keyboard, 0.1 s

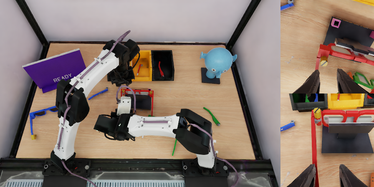R -59 844 398, 4 60 80, 100 0 -4, 30. L -67 804 508, 4 100 3, 97 -4 25, 22. Camera 964, 1 87 50, 100 -1 0

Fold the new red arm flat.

R> d12 r3 s11 k1 e1 j1 L> a12 f12 s16 i1 q6 l1 x4
